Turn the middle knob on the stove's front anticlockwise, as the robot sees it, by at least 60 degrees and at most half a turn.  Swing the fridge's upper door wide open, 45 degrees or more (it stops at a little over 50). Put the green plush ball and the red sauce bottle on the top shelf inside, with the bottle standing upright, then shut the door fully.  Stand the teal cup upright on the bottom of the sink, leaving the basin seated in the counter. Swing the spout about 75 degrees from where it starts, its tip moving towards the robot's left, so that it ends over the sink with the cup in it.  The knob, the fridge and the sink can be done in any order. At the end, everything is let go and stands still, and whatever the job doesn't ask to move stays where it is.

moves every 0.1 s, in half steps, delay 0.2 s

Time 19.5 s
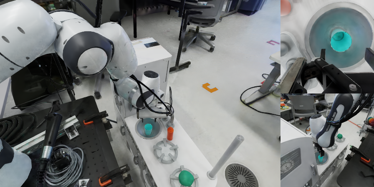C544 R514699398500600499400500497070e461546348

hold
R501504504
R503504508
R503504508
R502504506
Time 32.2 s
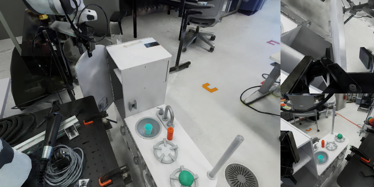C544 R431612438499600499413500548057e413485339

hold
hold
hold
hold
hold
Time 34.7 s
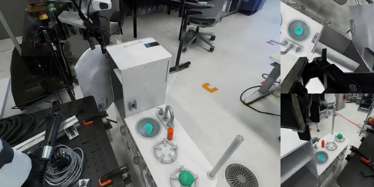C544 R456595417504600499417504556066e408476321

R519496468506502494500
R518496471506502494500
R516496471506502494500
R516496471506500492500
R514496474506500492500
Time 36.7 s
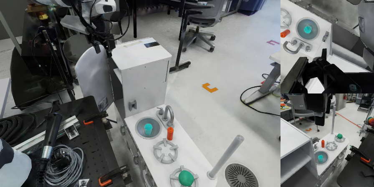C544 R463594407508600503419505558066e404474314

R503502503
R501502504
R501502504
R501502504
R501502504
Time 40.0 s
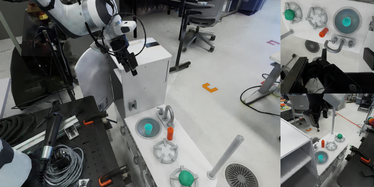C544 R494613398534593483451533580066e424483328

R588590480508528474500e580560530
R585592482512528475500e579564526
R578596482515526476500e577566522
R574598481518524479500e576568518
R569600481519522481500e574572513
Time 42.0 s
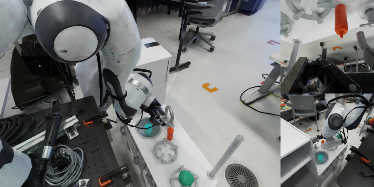C544 R534672380564576491508505600066e465525332

R495510498
R493506498
R493504498
R492504496
R492504494
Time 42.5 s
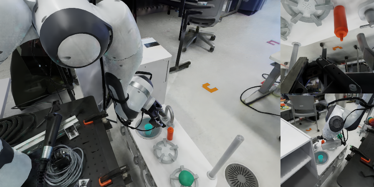C544 R534674380565576492510502599066e466527332

R494504494
R494504494
R496502495
R496500495
R497498497
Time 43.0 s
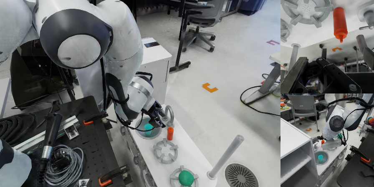C544 R534675380564577493510501600066e466527332

R499498496
R499498496
R499498496
R499498496
R499498496
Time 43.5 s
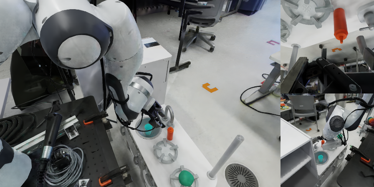C544 R534675380564577493509502600066e466527332

R499496498
R499496498
R500496500
R500496500
R500496500
R500496500
R500496500
R500496500
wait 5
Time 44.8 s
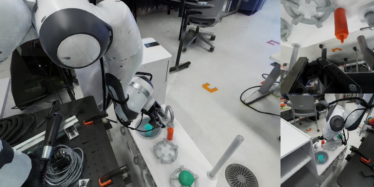C544 R533675379564577493509502600066e466527332

R503524501500500494484
R506548504499500485484
R513576506500500477487
R521600512502502470500
R524592515504502473500
R532586519504502475500e520610508
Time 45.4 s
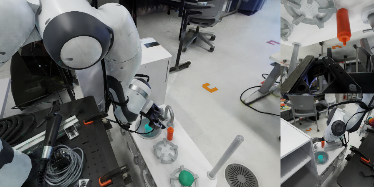C544 R533679378568573492508503600050e466530333

R538576519505502477500e521606495
R546570516506502479500
R547572514508504480500
R548566511507504485500
R546562510508504487500e519600468
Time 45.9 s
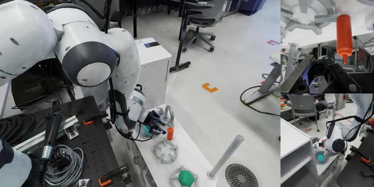C544 R537690379577563492507504600050e468544337

R545556508507504489500e519594462
R546554503507504489500
R546548499506504492500
R545542502504504494500
R532534506503504497500e509562470
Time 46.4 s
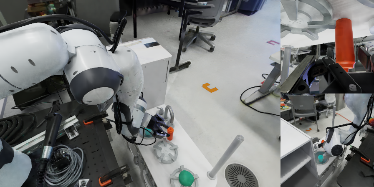C544 R543698379581558494507502600050e469555335

R522528507e507550472
R513524506
R511520501
R509518501
R509516501
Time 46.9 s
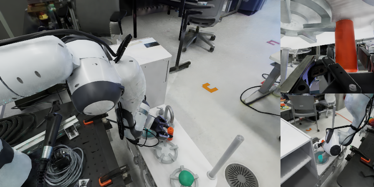C544 R547700379582557494507501600050e470560332

R506516500501504497460
R505512496501502497460
R503508497499502498460
R502502499500500500462
R498500501500500500467
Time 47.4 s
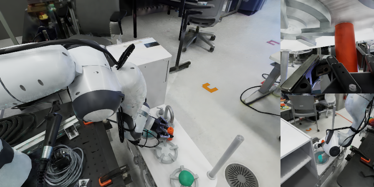C544 R548702379582556493508500600035e471563331

R496500501501500502467
R496500499501500502467
R496500499
R496500499
R496500499
R496500499
R492490501
R487480500
R479470501
R472460499499500504490
R467448496500500506490e516438473
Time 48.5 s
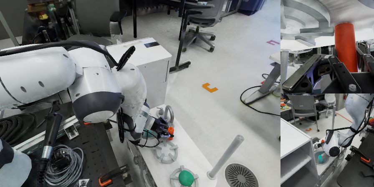C544 R548702380582556493508500600032e471563330

R462438494500502506490e517430464
R456424488498502513490
R448414484498502518490
R451390481496500520490
R455372479498500524490
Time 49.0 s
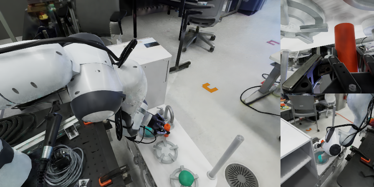C544 R542697382579561494508499600032e473556327

R468356479500496523490
R477346476501496521490
R484358472499496517490
R486374471498496513490
R485414474499498509490
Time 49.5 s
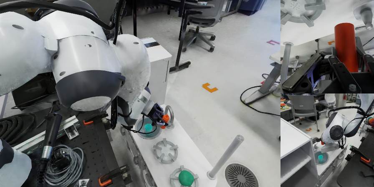C544 R538677383570571497507498600032e473538319

R484448478
R485474482
R487486486
R490488489
R496486489
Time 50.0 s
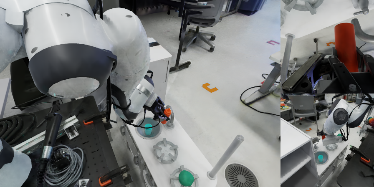C544 R537666381567574499505497600032e471526314

R501484491
R502488495
R502494495
hold
R501504497
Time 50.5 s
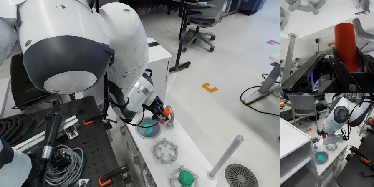C544 R536664380566575498506498600032e470523314

R502506499
R503506501
R501504502
R501504504
R501504504
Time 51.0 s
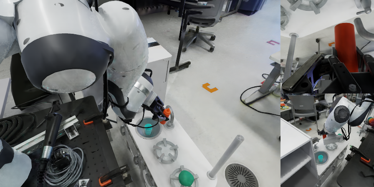C544 R536664379566575497506499600032e470523314

R501504504
R501504504
R501504504
R501504504
R501504504
R501504504
R501502504
R501502504
R503502503
R503500503
R503500503
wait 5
R480482509502490499490
R460464518502480499490
R429440528504470501490
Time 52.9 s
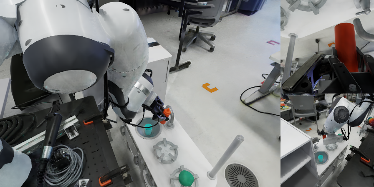C544 R536664380566575498506498600032e470523314

R407416532506462500490
R399406526506462500490
R400406517504466499490
R405414507503472501490
R407422506503474501490
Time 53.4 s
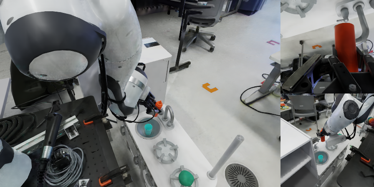C544 R524657388563576512487495599032e467516314

R407428506503474501490
R408432508503474501490
R419440504503478501490
R420440506501480502490
R417440509501478502490
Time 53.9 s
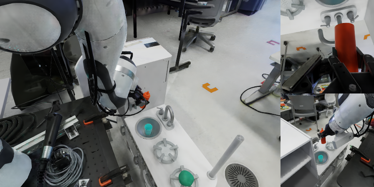C544 R509648394558578524470493595032e460505313

R411440511500478500490
R435450501499482498490
R433452502497482499490
R428454506496482499490
R422454512496480501490
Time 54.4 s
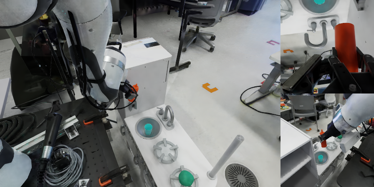C544 R495641399552580531460491591032e454498314

R415452518494480500490
R412452521494480500490
R420456519493482498490
R419458521493482498490
R419460523491482499490
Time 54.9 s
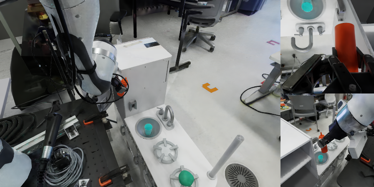C544 R481636405544582537450489586032e449494315

R430464518492486496490
R436468517492486496490
R444470515492488496490
R451474512492490496490
R459476510494490496490
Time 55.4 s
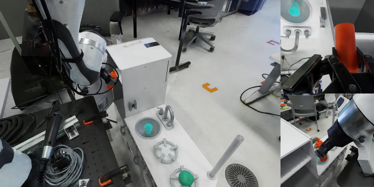C544 R467632412539583539442490581032e443490319

R469480502494492496490
R476482498494494496490
R480484496496496495490
R480484498496496495490
R480484498496496495490
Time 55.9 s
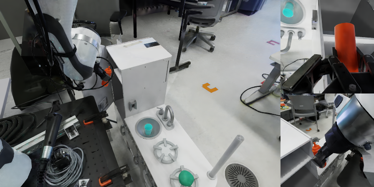C544 R461630416537584539438491578032e441489322

R480482498496496495490
R483482499496496493490
R487482498496496493490
R492484494496496493490
R497484492496498493490
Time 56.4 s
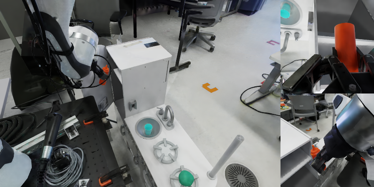C544 R457630418536585539437491577032e440489323

R501486489497498492490
R501486489497500492490
R501486489498500494490
R501486489497500492490
R502488489498500494490
R502492487
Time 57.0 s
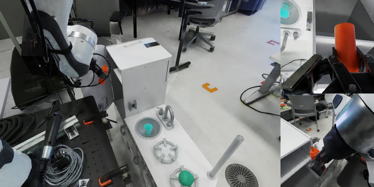C544 R456629419536585539436492576032e439489323

R502494489
R504498492
R502500495
R502502499
hold
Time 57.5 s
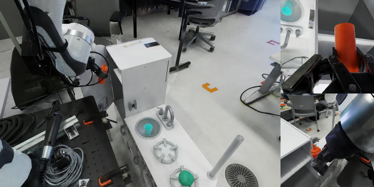C544 R456627417538584538436494576032e437487322

R499504504
R499504504
R499504504
R499504504
R499504504
R499504504
R499504504
R499502504
R499502504
R501500504
R501500504
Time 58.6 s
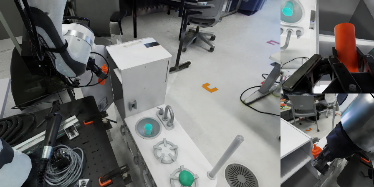C544 R456628417538584538436494577032e437487322

R501500504
hold
hold
hold
hold
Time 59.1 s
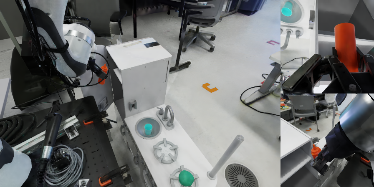C544 R456628417538584538436494577032e438487322

R504508501497492497490
R508518499496486495490
R518538509495474491490
R527558518495466487490
R534568539501464485490
R535572560506466485490
R527566567508472487490
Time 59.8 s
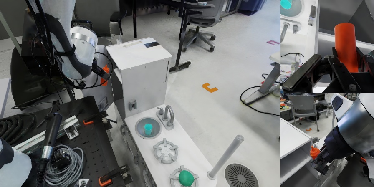C544 R459631418538583541427500568032e442491323

R523558579511480488490
R521550588515484489490
R521540592518488490490
R521534594520492491490
R522532596523496492490
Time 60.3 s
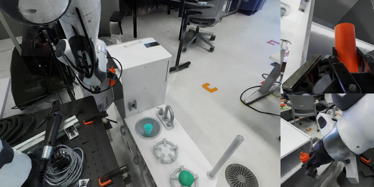C544 R465640430539576552418504556032e454504326

R519528599525498492490
R515526594523500492490
R511524587521500495490
R510522579520500495490
R509520571518500496490
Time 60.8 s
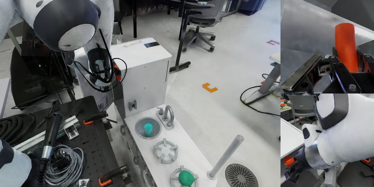C544 R471644448543565562416503555032e461517332

R509518563516500497490
R507518559514500497490
R503518547510498499490
R501518535508498499490
R498518524506498500490
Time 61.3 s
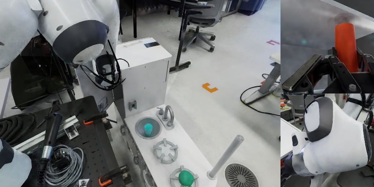C544 R474645457546559567417501556032e463525336

R495520516
R495516510
R494512508
R491510505
R491508503
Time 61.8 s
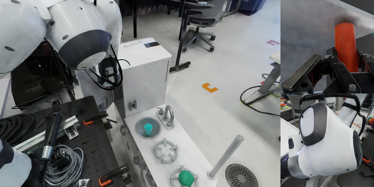C544 R475647461546557568417500556032e464529338

R489508504502498499520
R489508504502498499520
R492508503502498499520
R496504501502498499513
R500500500500500500505
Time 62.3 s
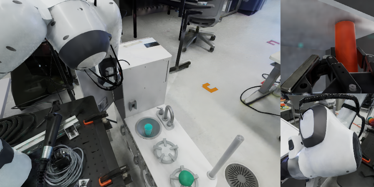C544 R474648462545557569416500555047e463530338

R503498497
R503496497
R501496496
R501496496
R499496496
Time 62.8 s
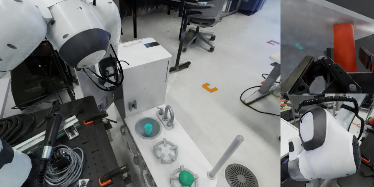C544 R474648462545556569416500555052e463530340

R499496496
R499498496
R491494486
R484488478
R478484467
R478478459497500503500
